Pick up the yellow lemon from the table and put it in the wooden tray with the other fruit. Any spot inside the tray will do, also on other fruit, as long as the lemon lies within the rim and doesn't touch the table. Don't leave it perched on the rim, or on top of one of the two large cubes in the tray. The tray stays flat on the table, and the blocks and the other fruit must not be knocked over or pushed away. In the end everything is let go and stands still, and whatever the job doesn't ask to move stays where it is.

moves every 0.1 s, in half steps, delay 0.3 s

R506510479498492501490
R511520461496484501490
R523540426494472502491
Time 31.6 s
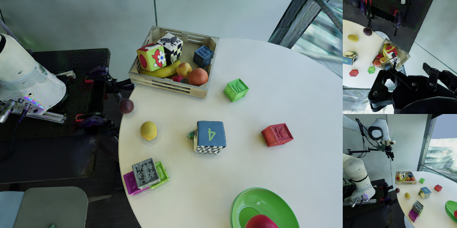C563 R456554382518596519462489592087e333484325

R530548407492462500500
R536558386490454501500
R538560381488450502500
R540562381488450502500
R540562381488450502500
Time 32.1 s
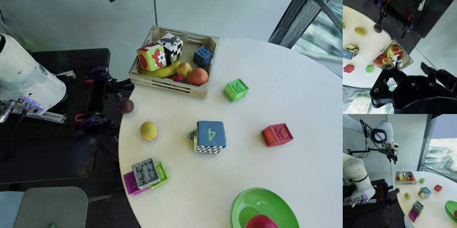C563 R461564363512598517438494578077e339481325

R538562381488450502500
R537562382488450502500
R537566384488450502500
R538570386490450503500
R539578389490454503500
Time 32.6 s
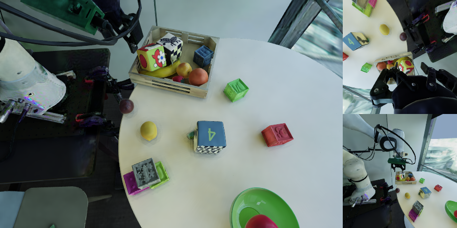C563 R470581332504599509409500541077e358473324

R538582392490456501500
R532580413492468500500
R526576429496480499500
R519560454498490501500
R514550471
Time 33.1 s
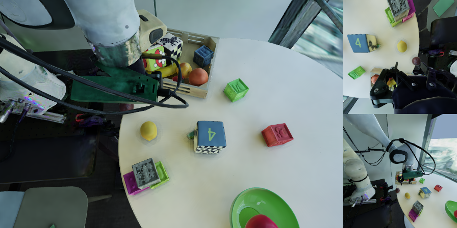C563 R478601304500600501400500502077e383468327

R506524492
R503504497
R500494500
hold
hold
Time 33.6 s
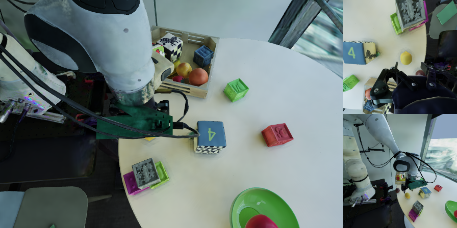C563 R481611297499600499400499498077e401470334

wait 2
R503520501
R503538501
R505560503
R505566503
R504558501
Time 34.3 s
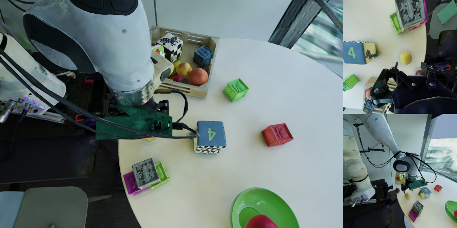C563 R481614297499600500400499498077e404471335

R506550498
R506534500
R504526501
R502514499501500497460
R504506499501500497460
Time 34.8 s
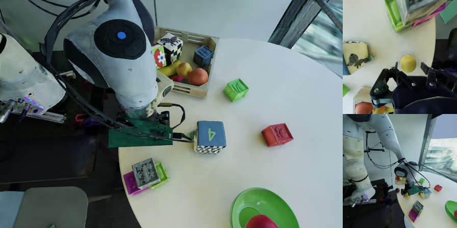C563 R481628298499600499400499498077e418476341

R502502499501500497460
R503502501500500500460
R503502501500500500460
R500502500500500500460
R500502500500500500460
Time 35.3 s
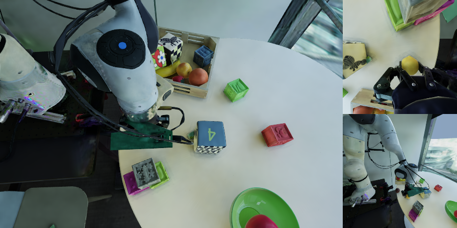C563 R481630298500600500400500498051e421477342

R500502500500500500460
R500480500
R500458500
R501418504
R498394507502502499490
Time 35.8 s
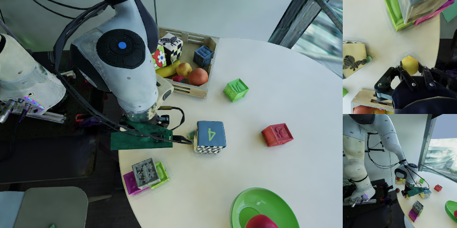C563 R481629297500600499400500498050e417476340

R507380529500506500490
R514380550501508502490
R533416586499508503490
R543448606499508503490
R553488624498508501490
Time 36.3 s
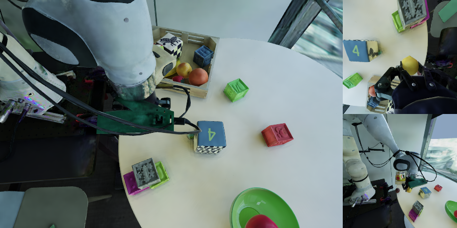C563 R484603303501600500400501501050e398469333

R551498624500508500490
R551500618500508500490
R553500622500510500490
R556500625501510502490
R554502621503508501490
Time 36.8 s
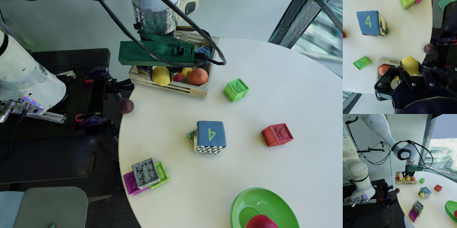C563 R497597337500600499400500509050e397469338

R554500621502508499490
R551500622500510500490
R550508621501510502490
R554514619501508502490
R549522604501508502490
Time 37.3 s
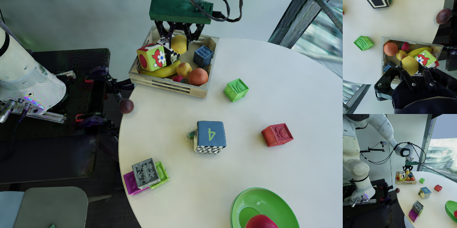C563 R510597369500600500402500517050e409473352

R539524593500508500490
R528522564
R521520546502504499490
R511508522
R504500507
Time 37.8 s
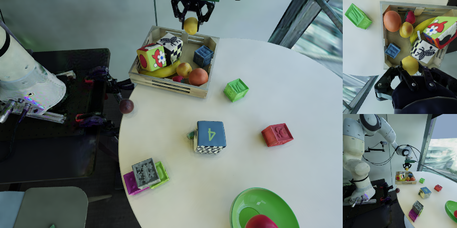C563 R519603392500600499403500523050e418480364

hold
hold
hold
hold
R503518501
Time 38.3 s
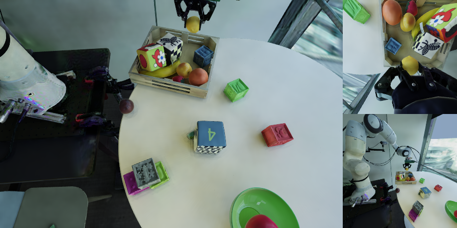C563 R521604394500600500403500524050e421482367

R507538502
R511564501
R511576503
R509568501
R507558502
R504542501
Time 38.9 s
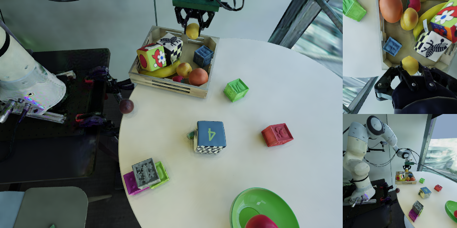C563 R522617394500600500403500524050e425486369

R503538503
R504528501
R504520501
R504508501
R503502503
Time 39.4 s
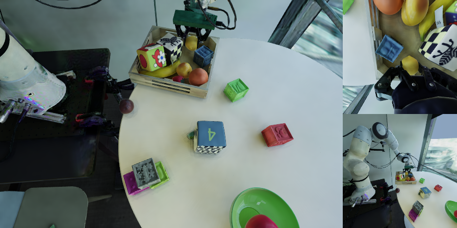C563 R522627394500600500403500524050e429491372

R503502503
hold
hold
hold
hold
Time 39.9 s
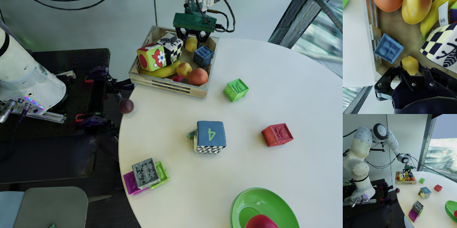C563 R522628394500600500403500524050e430492373

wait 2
R500498500500500500514
R500498500500500500514
R500496500500500500514
R499494498500500500509
R499478498
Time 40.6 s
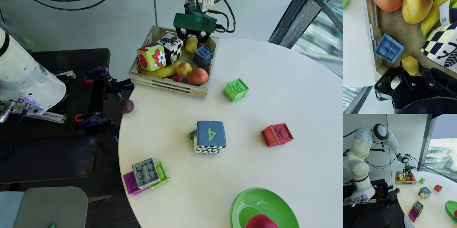C563 R522628394500600500403500524060e430492372

R497464499
R497430497
R495410497
R495398497499500503523
R493400498499500503523
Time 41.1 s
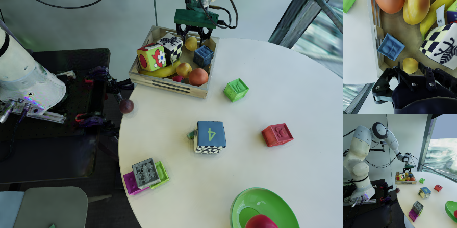C563 R523618394501600501403500524065e427488370

R497426497498500501521
R497446497498500501512
R497480497
R499494496
hold
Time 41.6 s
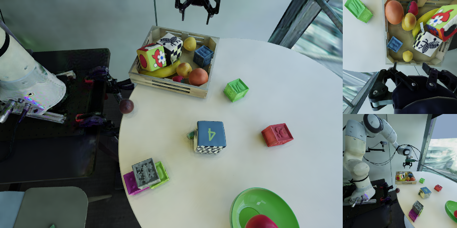C563 R523598395500600501403499524088e420481365

hold
hold
hold
hold
hold
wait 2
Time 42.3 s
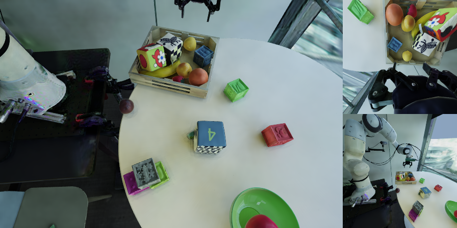C563 R522598394499600500403499524088e420481364

hold
hold
hold
hold
hold
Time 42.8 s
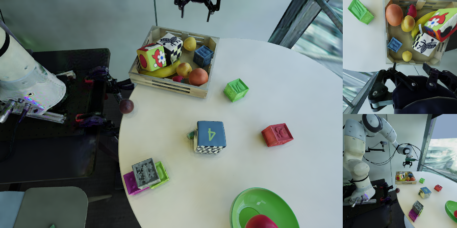C563 R522598394499600500403499524088e420481364

done
